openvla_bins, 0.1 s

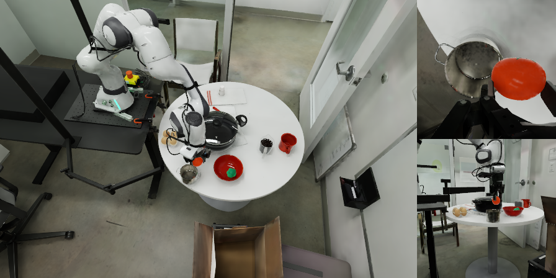R -55 119 1181, 0 58 82, 97 -20 15, 53. Camera 1171, 1 -57 -82

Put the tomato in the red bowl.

137 127 129 128 128 128 38
